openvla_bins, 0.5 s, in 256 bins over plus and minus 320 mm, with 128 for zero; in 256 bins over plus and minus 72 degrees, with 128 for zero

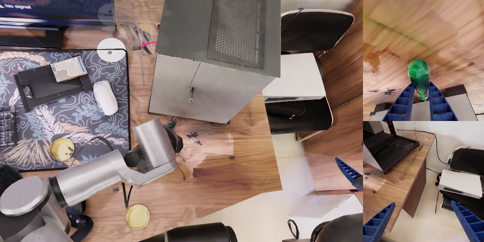R 484 94 759, -46 -54 70, 88 -37 29, 102. L -51 42 876, 1 -7 100, -85 -53 -2, 23. Camera 866, 16 -29 -94

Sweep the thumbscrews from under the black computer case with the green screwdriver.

128 128 128 128 128 128 255 128 125 129 129 132 164 0
